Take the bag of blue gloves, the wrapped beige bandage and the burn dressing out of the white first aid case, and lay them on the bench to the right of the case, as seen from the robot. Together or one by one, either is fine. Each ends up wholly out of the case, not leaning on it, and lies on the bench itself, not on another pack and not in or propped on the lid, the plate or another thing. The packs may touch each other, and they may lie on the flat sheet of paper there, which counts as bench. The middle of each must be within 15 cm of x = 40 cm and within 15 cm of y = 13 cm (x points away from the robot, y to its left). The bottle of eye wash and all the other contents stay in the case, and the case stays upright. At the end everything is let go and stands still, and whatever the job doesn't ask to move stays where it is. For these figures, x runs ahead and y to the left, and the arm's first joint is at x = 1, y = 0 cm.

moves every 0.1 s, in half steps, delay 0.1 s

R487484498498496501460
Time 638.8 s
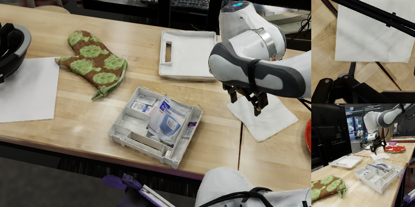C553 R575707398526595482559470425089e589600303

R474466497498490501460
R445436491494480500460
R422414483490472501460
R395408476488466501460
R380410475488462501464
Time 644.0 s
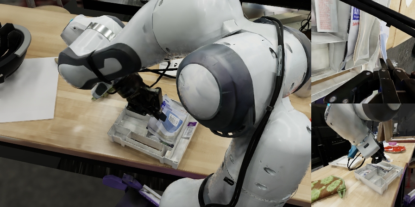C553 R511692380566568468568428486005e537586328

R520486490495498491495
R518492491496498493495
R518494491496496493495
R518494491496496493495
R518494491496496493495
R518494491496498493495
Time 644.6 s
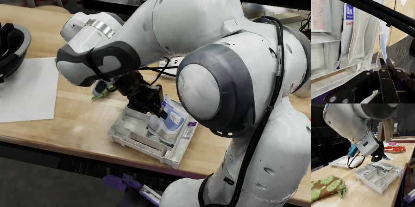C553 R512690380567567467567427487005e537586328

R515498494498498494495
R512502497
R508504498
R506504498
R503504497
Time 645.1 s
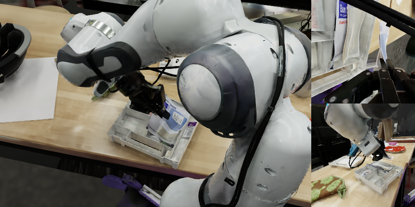C553 R514689379569565467565425488005e538586327

R502504499
hold
hold
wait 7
R515502496
R534504488
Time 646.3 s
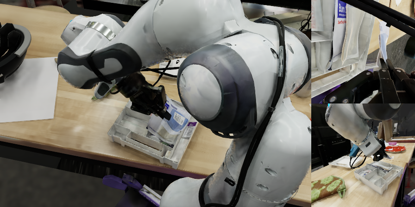C553 R515689378569564467564424488005e538586326

R553504480501504502495
R567502474
R593500460502506501495e580492454
R618502449502508501495e651514468
R638508443502508506495e708536471
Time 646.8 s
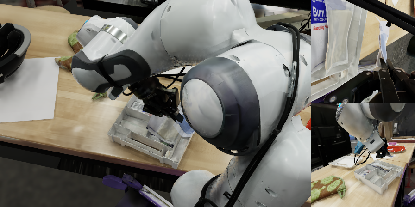C553 R525689376569565467565425487005e542583319

R646510437504512513495
R641514434506514519495
R633530434509514522495
R625546434510514520495
R604570443509510516495
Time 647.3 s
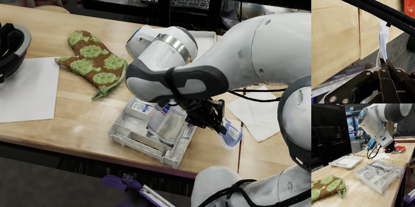C553 R554692367566566463565426483005e570589310

R585586448507506510495
R554586463506502507495
R531582476
R511566488
R501552496
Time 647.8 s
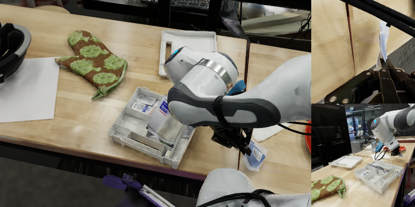C553 R570705359561570463569430480005e586597300

R496532501
R495520504
R492514509501502498514
R490516509501502498510
R485520513501502496521
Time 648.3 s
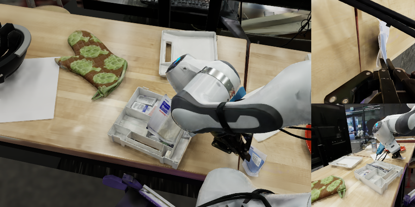C553 R570710358560572463570431480010e587598301

R482522516501502496512
R486516517503502495509
R492508517503502495500
R498502515503502495500
R500500513
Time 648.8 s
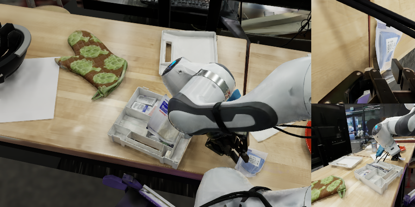C553 R567713358560572464570431480027e586598304

R500500513
R500502513
R501500510
R500500506
hold
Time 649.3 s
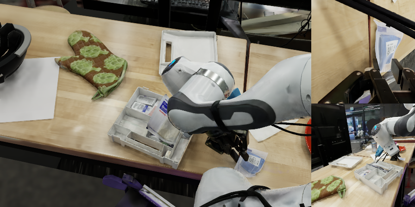C553 R568713360560571464569431479027e585597306

hold
hold
R497500497
R497502497
R497502497
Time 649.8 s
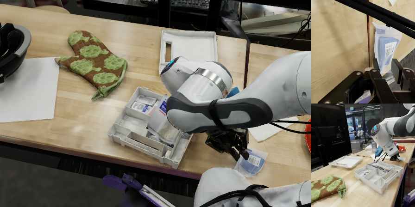C553 R568713360561571464568430479027e584596307

R497500497
R497500497
R497500497
R497500497
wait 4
R484482509
R468462518501500502500
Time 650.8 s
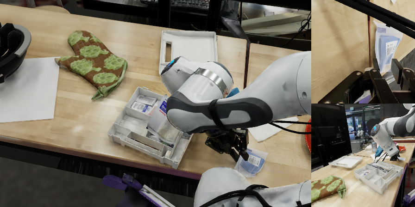C553 R567713360561571464568430478027e584596306

R442422529509500510500
R425388536517498514500
R402380543522498519500
R389388547526500524500
R373422552527502528490
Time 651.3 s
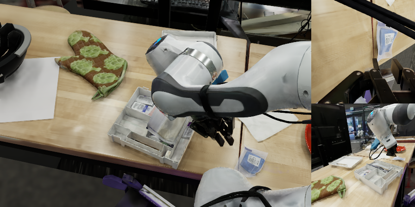C553 R553699367555578471574438474027e584596305

R364448554529504527490
R349476561528504525493
R342492565528502523500
R350500563524502518500
R364502563521504515500
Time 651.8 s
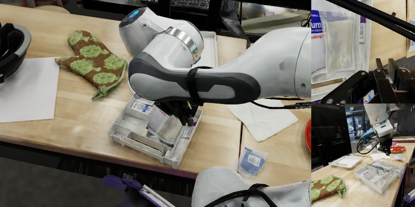C553 R525691377538591486584459464017e584597309

R397504555515504510500
R426502547512504505500
R462502534508504500500
R486500523506504498500
R500500515
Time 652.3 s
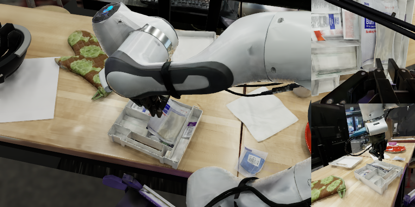C553 R507692384531595495587470461017e576594317

R503500512
R505500509
R504502507
R504502507
R504502505
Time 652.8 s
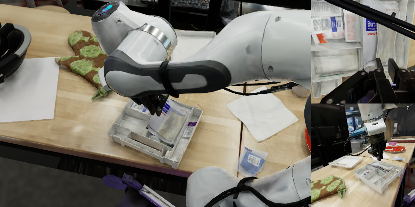C553 R506692385531595495586470460017e575593317

hold
hold
hold
hold
hold
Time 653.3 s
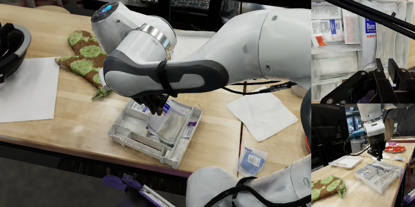C553 R507692386532595495586469459017e574592317

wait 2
R498524486
R498552471
R501572466
R507582467
R514572477
R519558486
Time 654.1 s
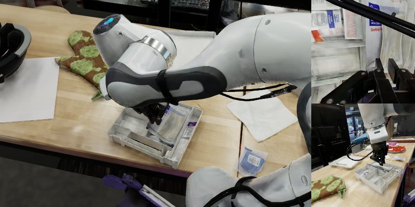C553 R506700382531595493586469459017e573592318

R520540490500496492500
R520530490499496488500
R519524492496496480500
R519520492493496477500
R515512496495496476500
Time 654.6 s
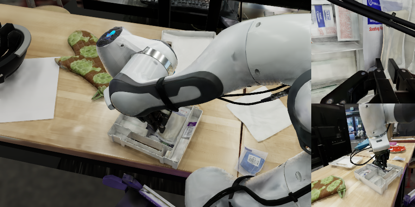C553 R509706380534593491584465459017e571591319

R512510497494496481500
R507504496492498479492
R506500498489498478492
R508490498484498467486
R512478497479496456491
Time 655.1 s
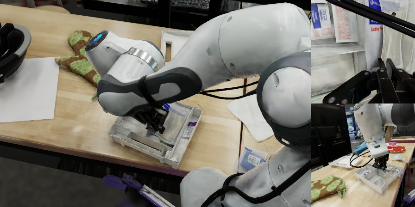C553 R510707380544589488580455460009e560588322

R512464497482496459492
R510452499487494464494
R511436501489494468495
R513430500485494471500
R519428494480496468500
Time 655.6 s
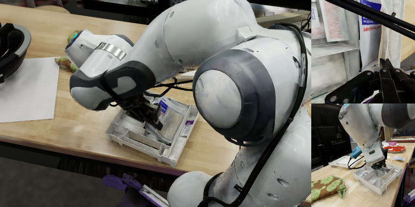C553 R509702380560578482570438465003e542585324

R526428490479496462500
R526446488481498470500
R521466488484498480498
R518488491488498489498
R520500490490498493498
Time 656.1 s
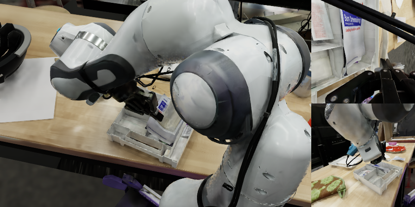C553 R510692380571567478560426468002e535585325

R520504490488498495499
R518504489488496495499
R514506492491496496499
R510506497493496498499
R506504500
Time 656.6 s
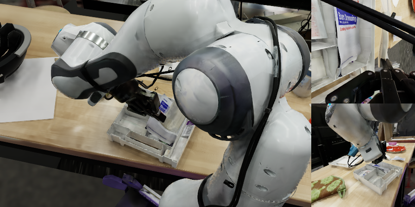C553 R512691379572564475558424471002e536586327

hold
hold
hold
hold
hold
